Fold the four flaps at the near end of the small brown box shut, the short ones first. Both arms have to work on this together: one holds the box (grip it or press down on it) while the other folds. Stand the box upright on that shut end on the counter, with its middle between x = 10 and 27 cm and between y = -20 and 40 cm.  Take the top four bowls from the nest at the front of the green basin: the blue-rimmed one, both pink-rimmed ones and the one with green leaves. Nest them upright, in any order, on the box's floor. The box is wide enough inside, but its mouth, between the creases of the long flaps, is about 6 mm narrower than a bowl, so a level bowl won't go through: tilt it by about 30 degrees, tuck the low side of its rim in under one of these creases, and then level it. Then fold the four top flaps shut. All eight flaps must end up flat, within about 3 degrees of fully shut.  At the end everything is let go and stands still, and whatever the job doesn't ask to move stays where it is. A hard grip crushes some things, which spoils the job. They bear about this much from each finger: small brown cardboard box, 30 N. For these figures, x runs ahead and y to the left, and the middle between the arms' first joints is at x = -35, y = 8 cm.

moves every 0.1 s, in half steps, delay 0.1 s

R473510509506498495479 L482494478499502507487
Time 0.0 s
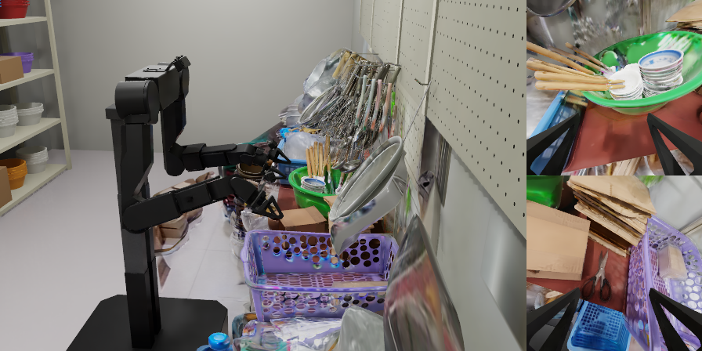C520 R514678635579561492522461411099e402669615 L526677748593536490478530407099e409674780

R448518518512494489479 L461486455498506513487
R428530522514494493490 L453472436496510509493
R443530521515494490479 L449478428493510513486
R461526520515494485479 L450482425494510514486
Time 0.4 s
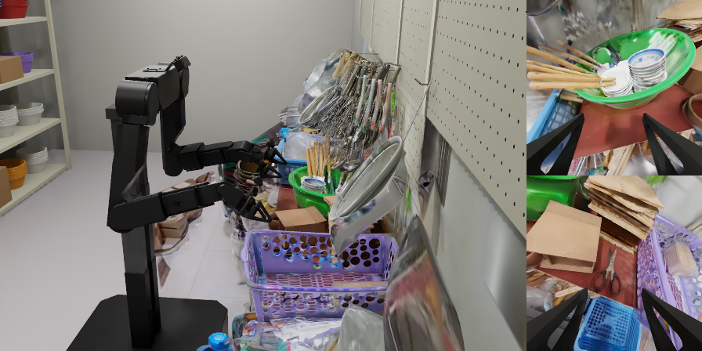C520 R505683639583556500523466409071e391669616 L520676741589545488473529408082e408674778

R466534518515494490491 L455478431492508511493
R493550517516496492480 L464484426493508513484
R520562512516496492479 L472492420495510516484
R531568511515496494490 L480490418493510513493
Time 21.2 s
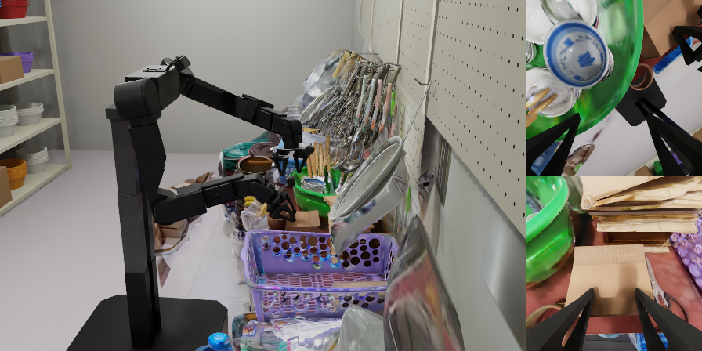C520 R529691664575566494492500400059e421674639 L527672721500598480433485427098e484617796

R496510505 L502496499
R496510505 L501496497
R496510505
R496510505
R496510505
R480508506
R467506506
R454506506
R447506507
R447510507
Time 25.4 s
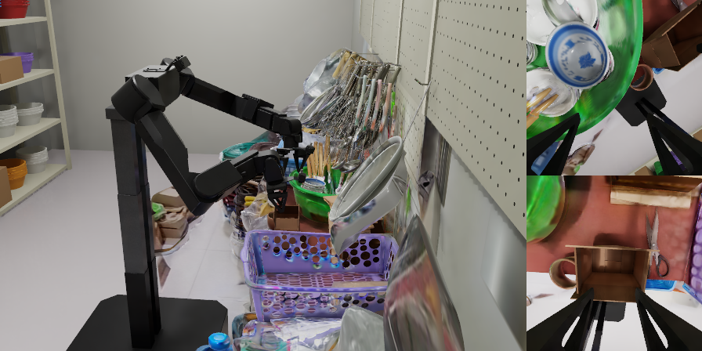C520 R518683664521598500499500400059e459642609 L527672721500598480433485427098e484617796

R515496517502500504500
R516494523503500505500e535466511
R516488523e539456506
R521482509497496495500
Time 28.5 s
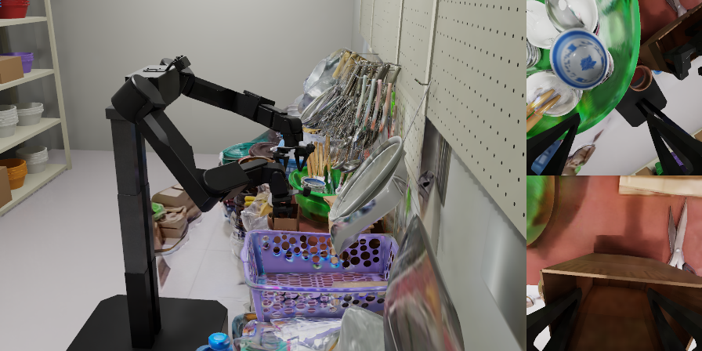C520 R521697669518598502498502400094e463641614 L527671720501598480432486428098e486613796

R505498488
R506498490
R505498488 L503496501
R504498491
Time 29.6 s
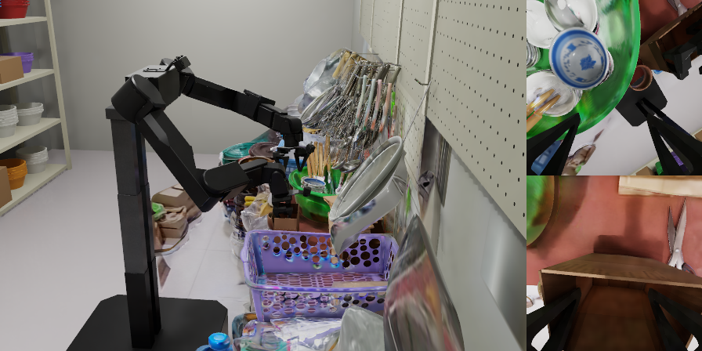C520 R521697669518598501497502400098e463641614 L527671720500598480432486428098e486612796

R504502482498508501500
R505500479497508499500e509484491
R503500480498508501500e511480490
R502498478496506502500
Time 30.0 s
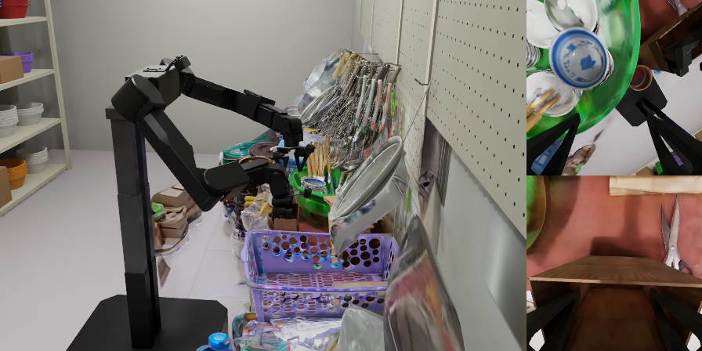C520 R522697667518598500492501400099e464640613 L527671720500598480432486428098e486612796

R501502477498508501500
R499506480498506501500
R499512485
R499516489e504492498
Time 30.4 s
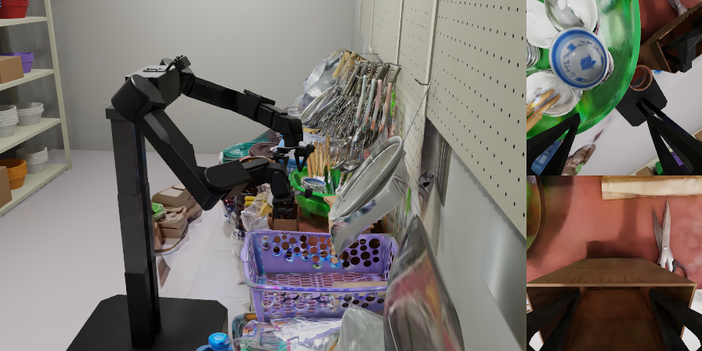C520 R523697665519598498489500401099e465638613 L527671720500598480432486428098e486612796

R498518492e506492499
R498516492
R503514492
R500514496
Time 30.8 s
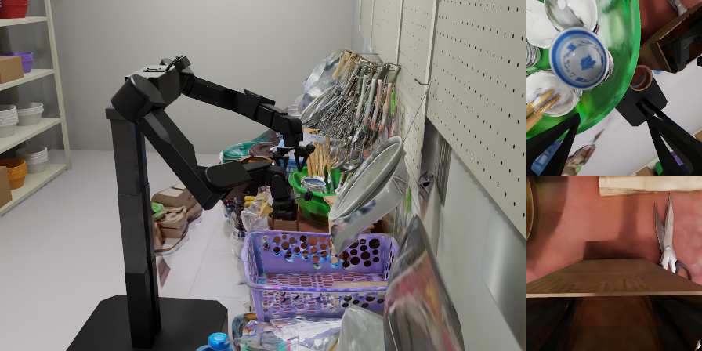C520 R523700664519598498488500401099e465638613 L527671720500598480432486428098e486612796

R496518502
R496520502
R496520505
R493522508
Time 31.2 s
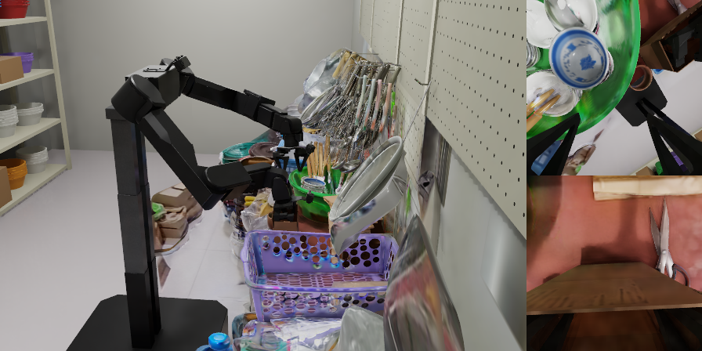C520 R524701663520598496488498401099e465638613 L527671720500598480432486428098e486612796

R493522513
R494520514
R493514513
R492510511
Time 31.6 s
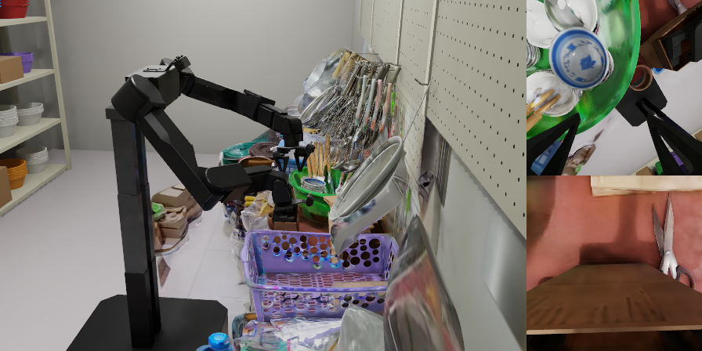C520 R524704663520598496488498401099e465639614 L527671720500598480432486428098e486612796

R492508511
R494508510
R492508511
R496504509
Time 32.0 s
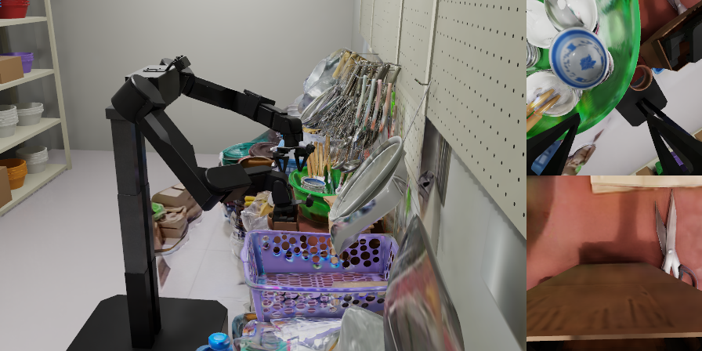C520 R523704663519598496487499401099e465640614 L527671720500598480432486428098e486612796

R498502505
hold
hold
hold
R495480503509498509500
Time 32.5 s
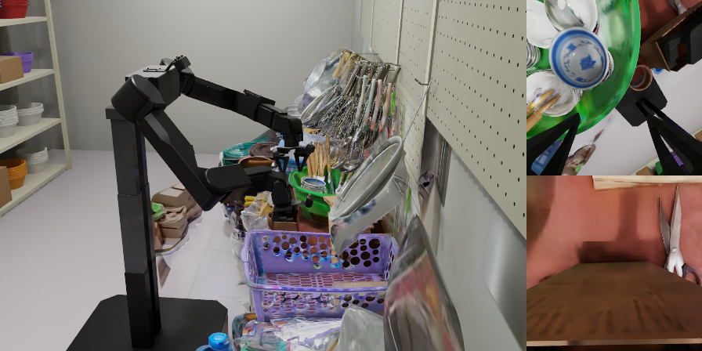C520 R523705664518598497488499401099e465640615 L527671720500598480432486428098e486612796

R490460503517496516500
R503452492514496509477
R513448482510498502477 Le509474500
R509456482509500504466 Le511468499
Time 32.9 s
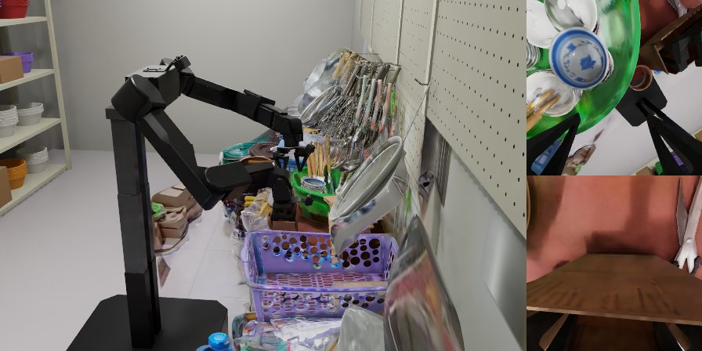C520 R520701667508599507490508401081e465638613 L527671720500598479432485428098e487612796

R502460487510498506479 L506498508
R506458486509498504467
R507458483509498504479e509458470 L497504499
R508470485503454494490e511444460 L521504493e515476485
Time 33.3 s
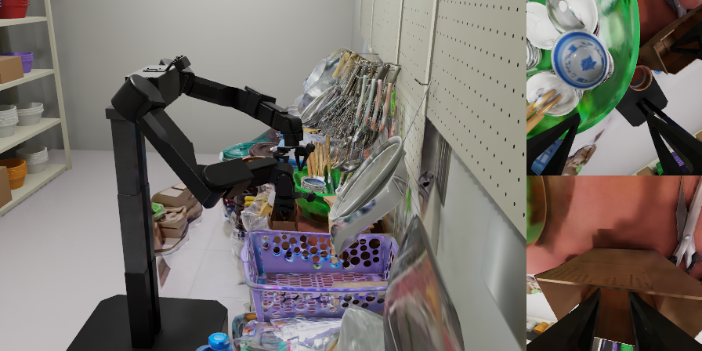C520 R519695667500599517490517402034e465634609 L528670720501598480432486428098e488608796

R513482477495410478500 L544504489e523472470
R503496471492404480500 L567500494504496498500
R501502468490406480500 L568498478
R508500464492408480500 L560500473
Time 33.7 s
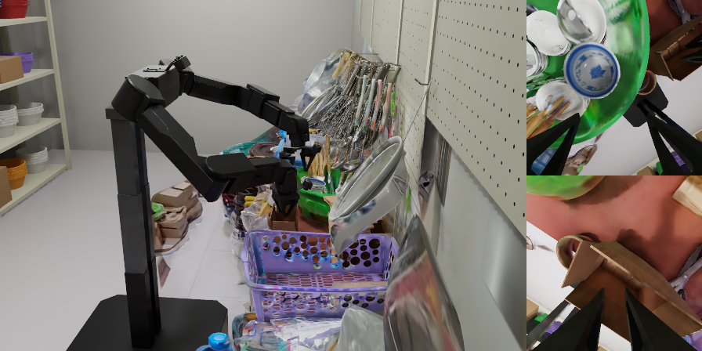C520 R519692670500598520554517418029e468625604 L534671720500598480432486428098e490605792

R512498462491418482500 L558498477
R514502461491452487500 L544496484
R514502466492458489500 L537498485
R505502475494448488500 L532500483e516480467
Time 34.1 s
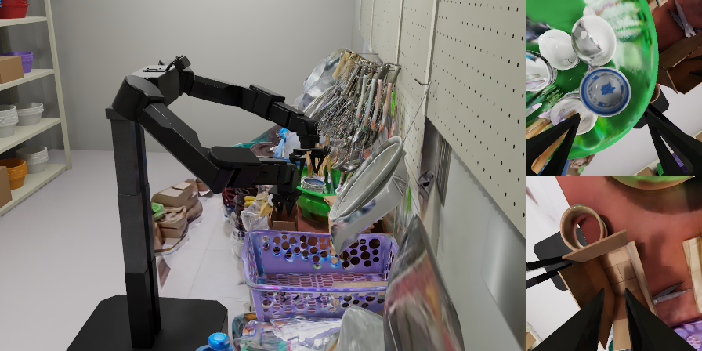C520 R519692668501598519591507459029e471618604 L543672718500598481432486428098e494605786

R512498476492456489500 L530498480e517478464
R512496480494464492500 L528496485
R510498488495480494500 L518500486
R508498494495494496540e501500502 L510506486
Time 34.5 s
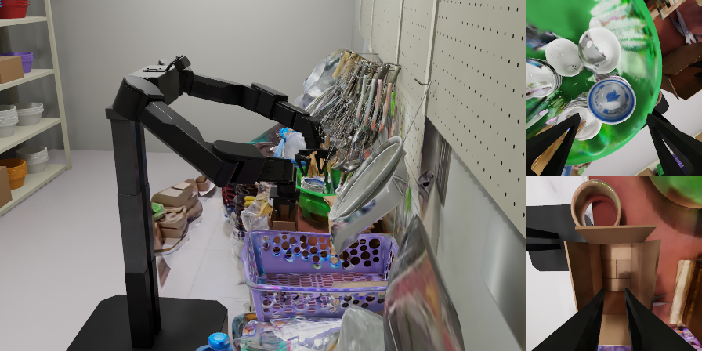C520 R520692665501598518599501489029e473614604 L548672717500598480432486428098e495603782

R503498494496498497540 L510508484
R507496496499500498540 L510512484
R500500496499500498536 L508516485
R502502495497500499524 L505514488
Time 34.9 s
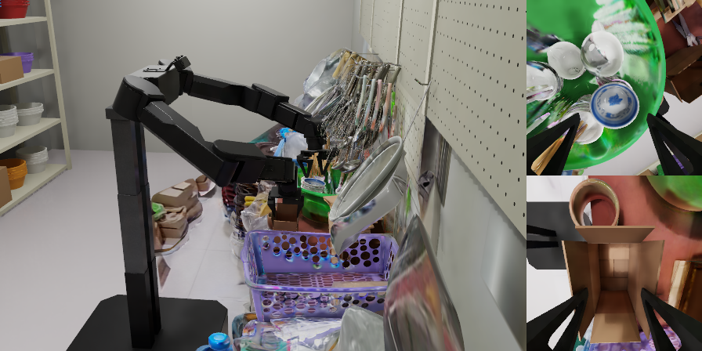C520 R521691665502598517599500490083e474614605 L550673717501598480432486428098e496603780

R498500496498498501509 L502508487
L500506487
L499506485
L498506483
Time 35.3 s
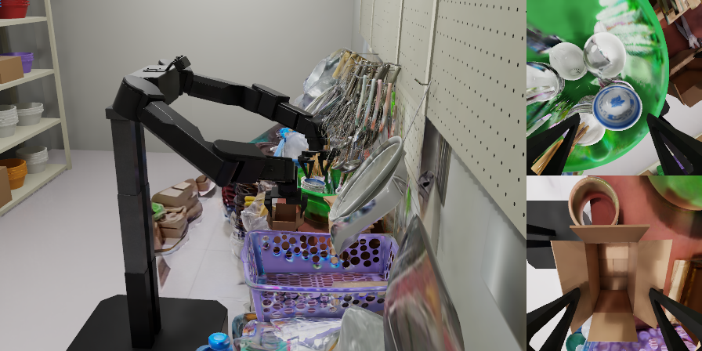C520 R521691665502599517600499490099e474614605 L551673717501598480433486427098e496603779

L496506484
L498502488
L500500496
hold
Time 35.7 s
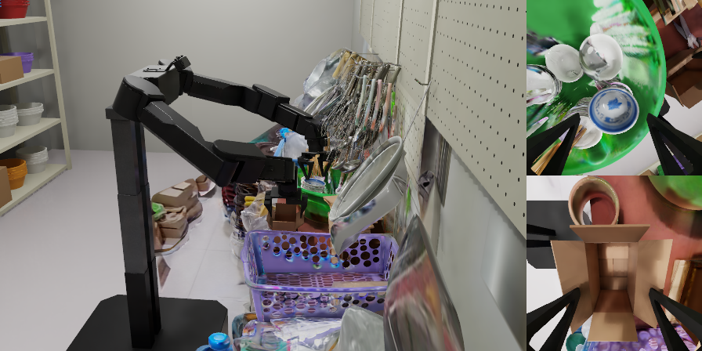C520 R521692665502599517600500490099e474614605 L550674715501598480432486428098e496603778

hold
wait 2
R501470497 L497518499
R499442494 L496532497
R503430496 L493540499
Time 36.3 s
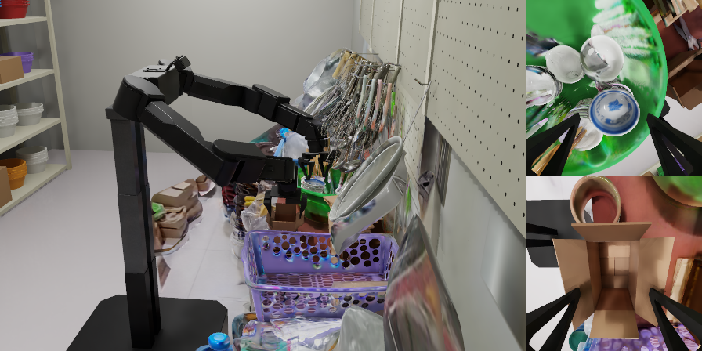C520 R520690665500599515599502490099e473613604 L551675715502598479432486428098e497603778

R498442465502500495500 L489536501
R487462437 L493524504
R482474431 L497512504
R487476432 L496510502
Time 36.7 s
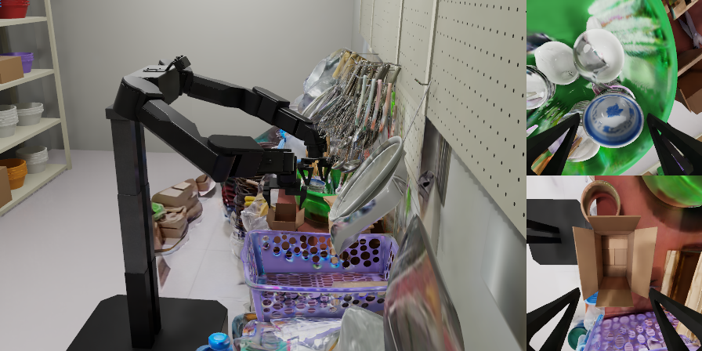C520 R519681658501599515600500490099e471607598 L550680715501598479433485428098e496606776

R486474438 L496508500
R486476438e462490457 L494508501
R486478430e457490457 L495508503500500500494
R485480433 L496506500500500500494
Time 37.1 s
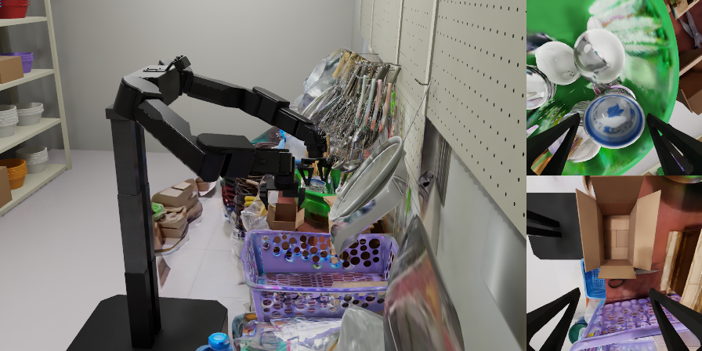C520 R517677645502599516600500490099e464604590 L550680715501598479433485428097e496606776

R481490433 L498502501500500500489
R483486428 L501500502500500500489
R484484427 L501500502500500500489
R487484428 L500500500500500500489
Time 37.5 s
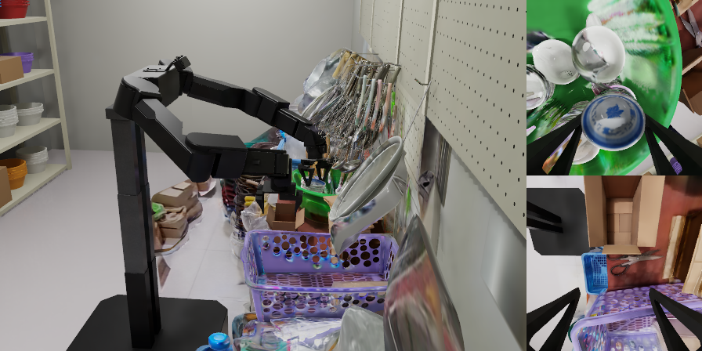C520 R514675633501599517600501492099e458602583 L550681715501598479433485428083e496606776

R488484425 L503484501500500500489
R490480420 L505468502500500500494
R492480421 L509462504499498498494
R497486447498506496500 L509444500497498495494
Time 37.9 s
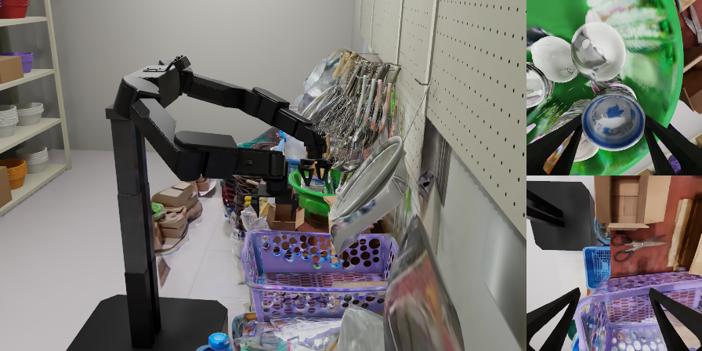C520 R510673621500599517600501493099e452599579 L549680715500598481433486427082e496606777

R502492478 L510426502497498495504
R502494495 L487432496494490485500
R501496493 L461448486492480475500
R501496493 L446468483493494481500
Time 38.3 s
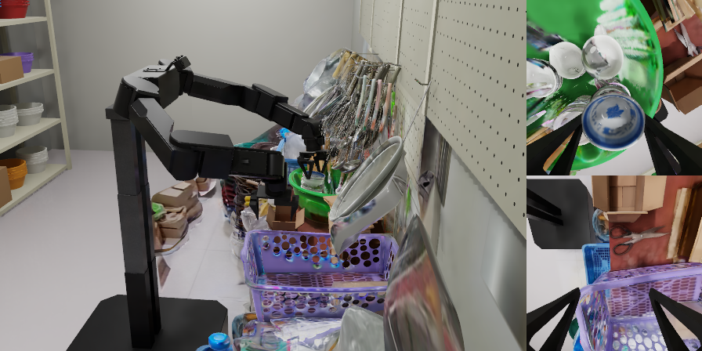C520 R510672617501599517600500491099e450598577 L548672714509598481439490421082e496603781

R501496493 L435478471492496484500
R499496494 L433484472493484479500
R499496494 L439486478493494486500
R500496496 L445488463493494486500
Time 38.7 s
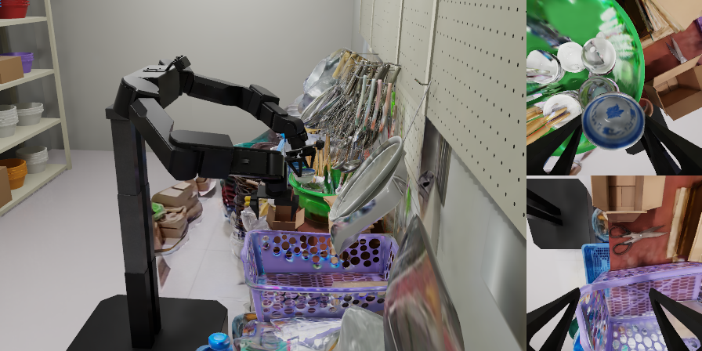C520 R510672616502599516600500490099e450598577 L538668710525595479446495416082e493606786

L458488459492480477500
L453496427491486478500
L453502401492492480500
L468502422494496488500
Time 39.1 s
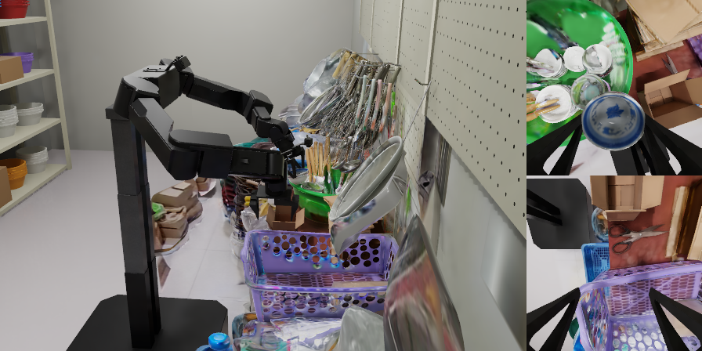C520 R510671616502599516600500490099e449598577 L533667703544588482461500408082e493612781

L479502434494494488500e502538436
L492502441496482479500e499544424
L479514439494488489500
L480510427495492487500
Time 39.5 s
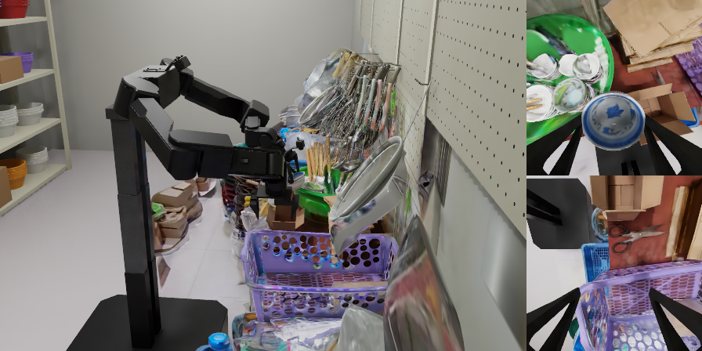C520 R510671616502599516600500490099e449598577 L529667689556581482469501405082e494620767

L496508441496480479500
L496510450497486486500
L483514437496488488500
L495512442496480479500
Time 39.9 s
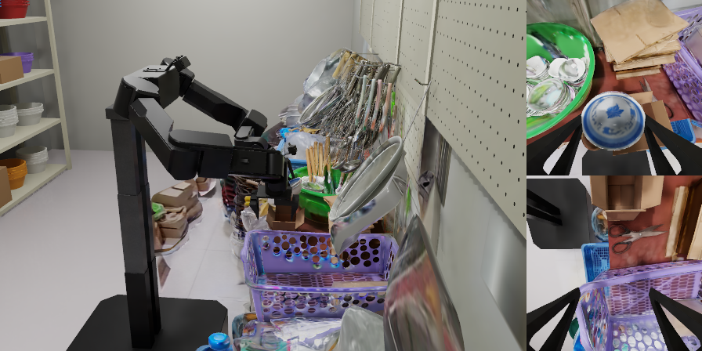C520 R510671616502599516600499490099e449598576 L526667677568572485479500402082e492626751

L492514446498486488500
L487534457499492489500
L502538478499490480500e446574470
L496556488501488488500e436582477
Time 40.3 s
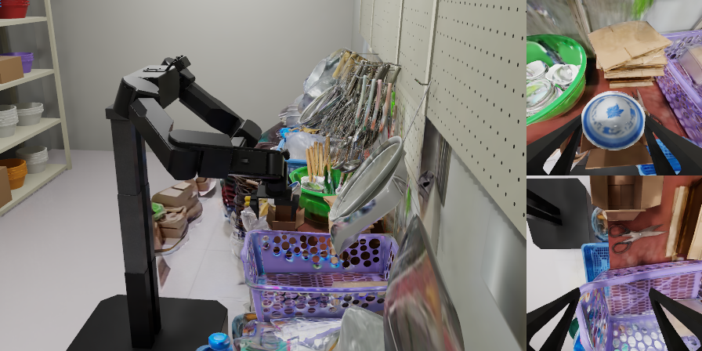C520 R510671616502599516600499490099e449598576 L526668667580559489486500401082e487634738

L488548490499492503500
L500522496498496496500
L514506502497496490500
L505522504500496496500
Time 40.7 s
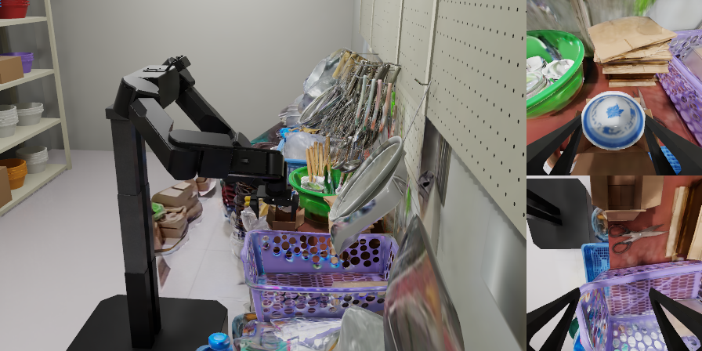C520 R510671616502599516600499490099e449598576 L524676666583555491490500401082e478645736

L496528500
L501516497500500496500e468532499
L505508497499498494500e465534498
L495528503498496505500
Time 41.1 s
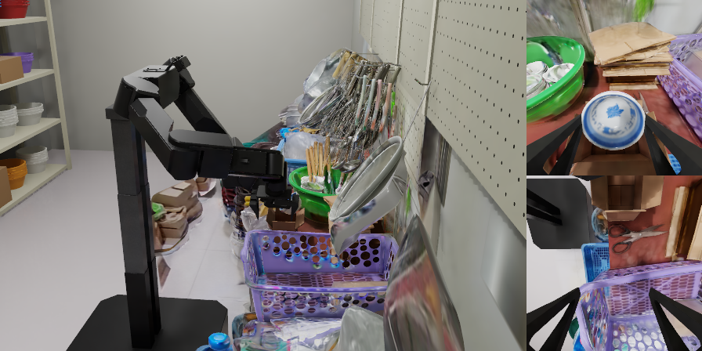C520 R510671616502599516600499490099e449598576 L525679666586550491490501401082e473651736

L498524501500498500500
L505506502
L503504501
hold
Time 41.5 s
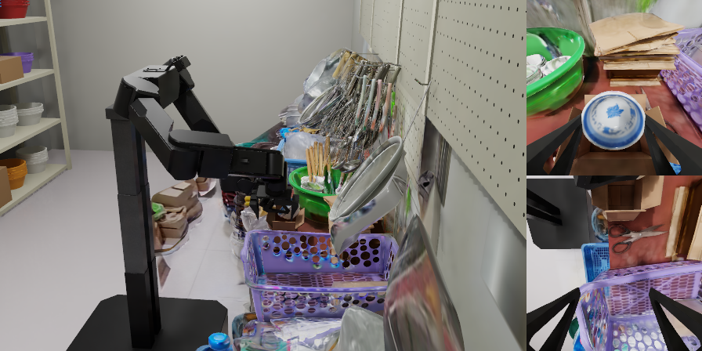C520 R510671616502599516600499490099e449598576 L524683666586551492491500400082e469654736

L503498496
L503498496
L503496496
L504498498
L502498499e494506501
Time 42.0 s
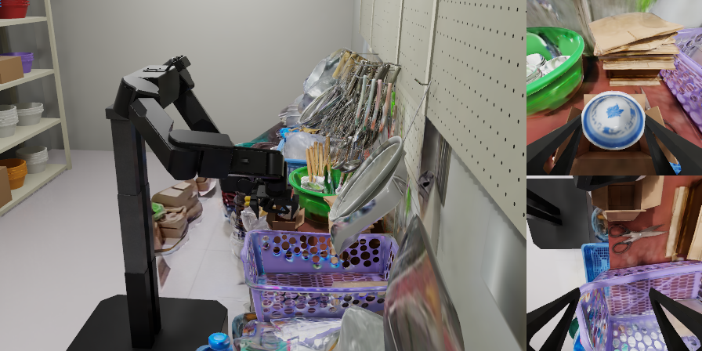C520 R510671616502599516600499490099e449598576 L524683666585551492491500400082e469654736

hold
L497506499
L497504499
hold
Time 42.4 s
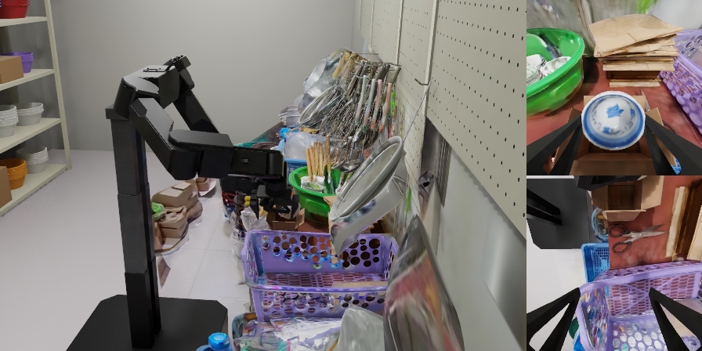C520 R510671616502599516600499490099e449598576 L524682666586551492491500400082e469655736

hold
hold
hold
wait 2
L497512499497500499500
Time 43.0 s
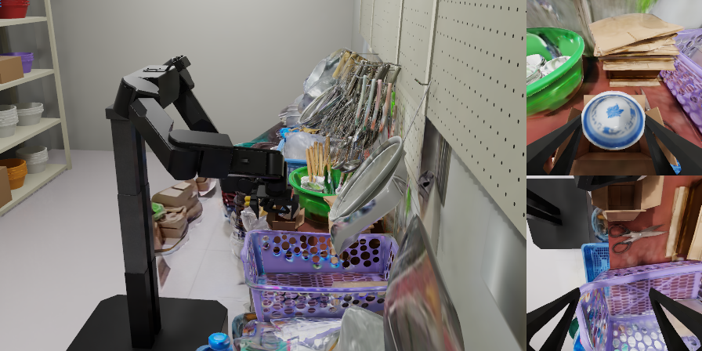C520 R510671616502599516600499490099e449598576 L524682666586551492491500400082e468655736

L492524497494500501500
L485538501494498505500
L485538501495498503500
L489530501496498505500
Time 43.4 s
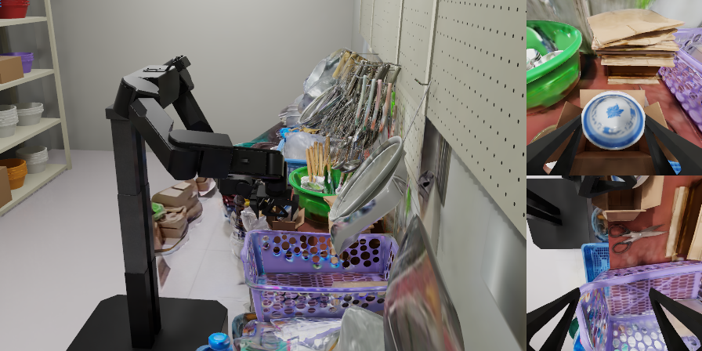C520 R510671616502599516600499490099e449598576 L523687665586550490491497400082e464659736

L487528500497498508500
L489520501498500505500
L494512501
L496506502
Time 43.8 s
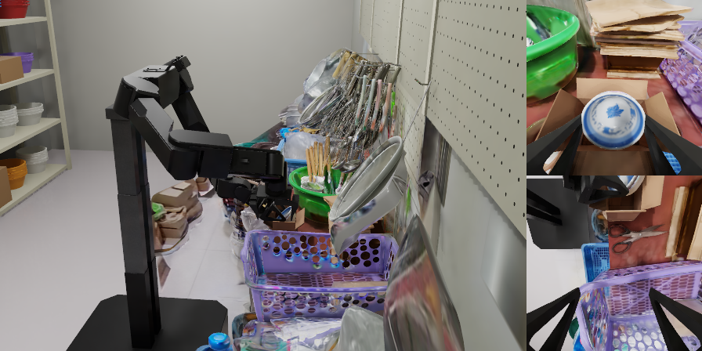C520 R510671616502599516600499490099e449598576 L520691665584553490491495401082e460661736

hold
hold
hold
hold
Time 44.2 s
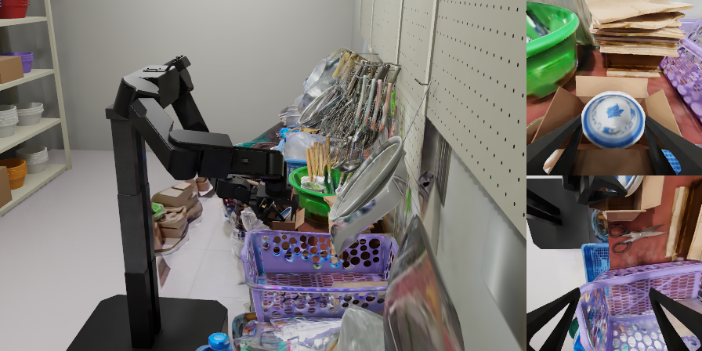C520 R510671616502599516600499490099e449598576 L520692665584553490491495401082e460662736

L498506505502508504500
L495514512504514507500
L500516518505510513500
L509512518505506522500
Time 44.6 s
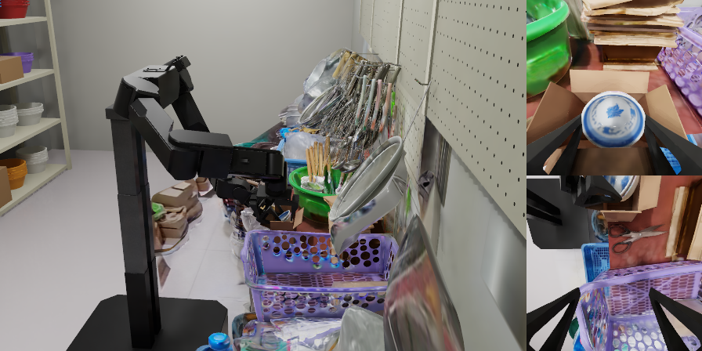C520 R510671616502599516600499490099e449598576 L518695665580559486486494401082e461661738

L515504508504504525500
L514508510505504522500
L514510510504502525500
L517510511505502527500
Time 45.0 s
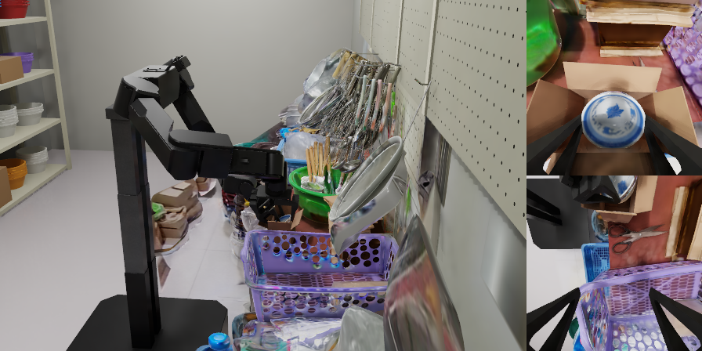C520 R510671616502599516600499490099e449598576 L517698664565574483484492402082e466658739

L523508513504500525500
L524508515505500522500
L523508513504500525500
L522510511505500527500
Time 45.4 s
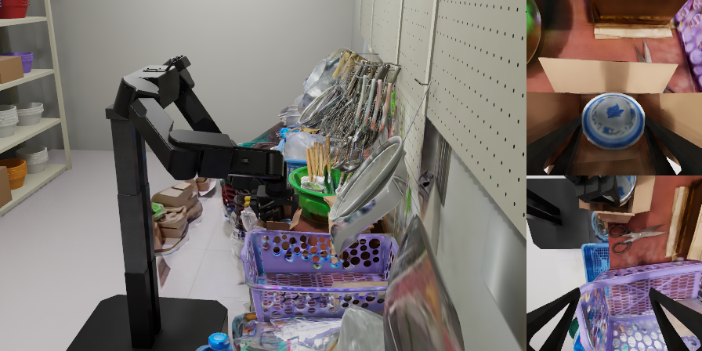C520 R510671616502599516600499490099e449598576 L517701664547587483483489402082e471653739

L522512511507500521500
L517510507504500516500
L512504501502500512500
L509506500505500513500
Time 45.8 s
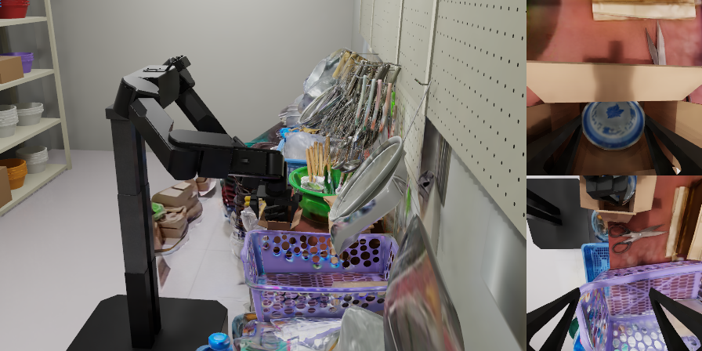C520 R510671616502599516600499490099e449598576 L519704666531594485484489402082e475649738

L509508500505502518500e522472486
L512506501503500514500e522472486
L514500506505500504500
L506502503
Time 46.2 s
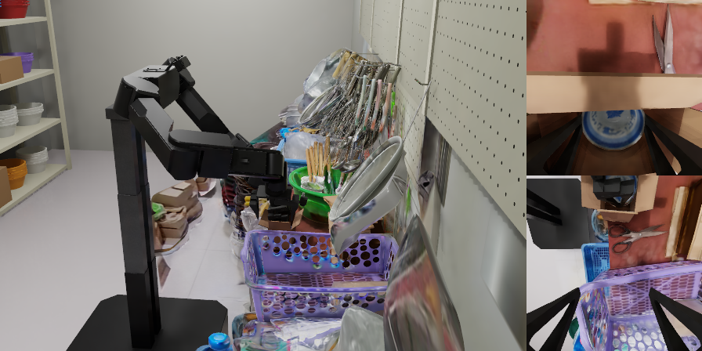C520 R510671616502599516600499490099e449598576 L519706665521597485485488402083e478646737

L504502503
L504500503
L504502503
L504500503
L504500503
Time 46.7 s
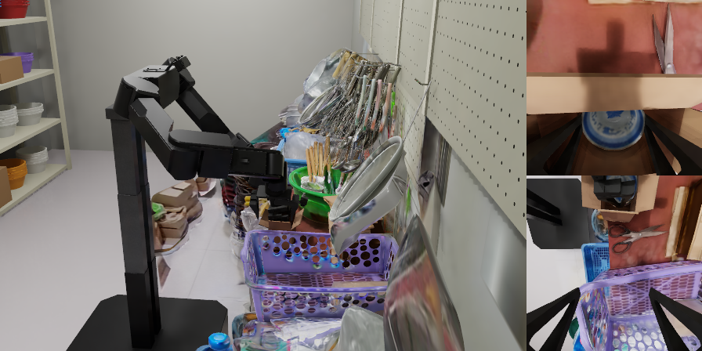C520 R510671616502599516600499490099e449598576 L519706665520597486485489402083e478645736

L504500503
L504500503
L504500503
L502500504
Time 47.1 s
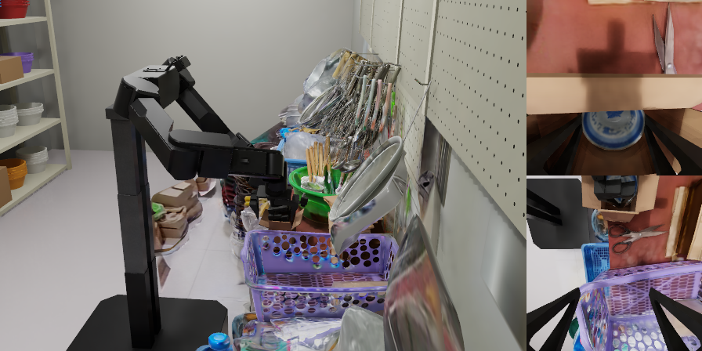C520 R510671616502599516600499490099e449598576 L520706665520597486485489402083e478645736

L502500504502500499490
hold
L501500502500500500514
L501500502500500500509
L501476502500508500505
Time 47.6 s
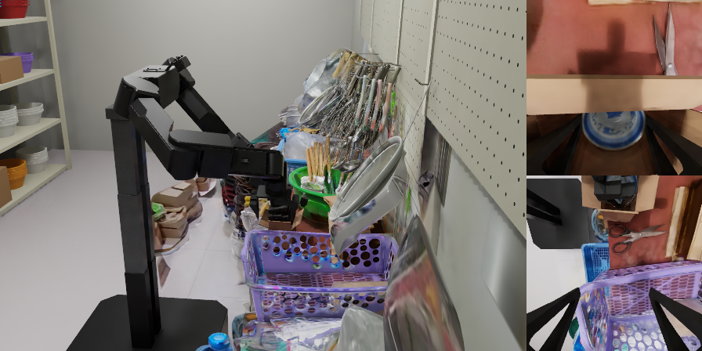C520 R510671616502599516600499490099e449598576 L520706666520597487484490402088e479644736

L500452500499518503500
L509422500497522499500
L512406501496522497500
L504390498497524499508
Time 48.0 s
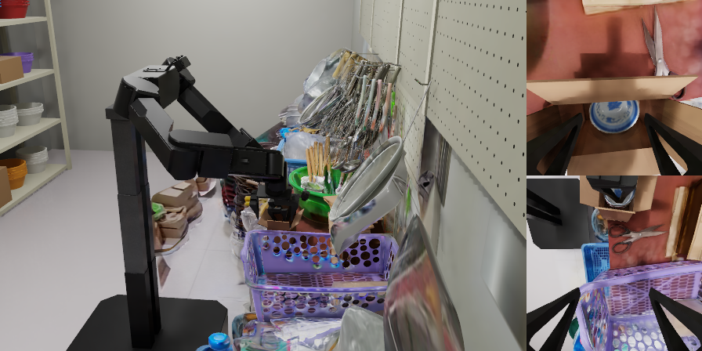C520 R510671616502599516600499490099e449598576 L520697666516598486475490404091e483639739

L497380499497526499508
L504406525496522497506
L504444555496518497500e533450575
L500474577498516501500e525458591
